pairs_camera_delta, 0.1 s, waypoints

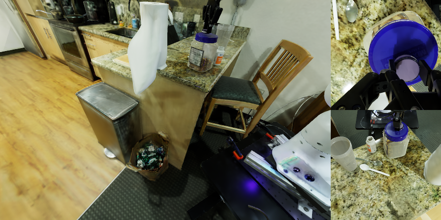R 207 -398 653, -7 76 65, 23 65 -73, 39. Camera 325, 6 -74 -67

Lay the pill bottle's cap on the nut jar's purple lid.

position x=+3 y=+4 z=+5 rotation rx=+1.6 ry=+1.6 rz=+0.4 grip=-32
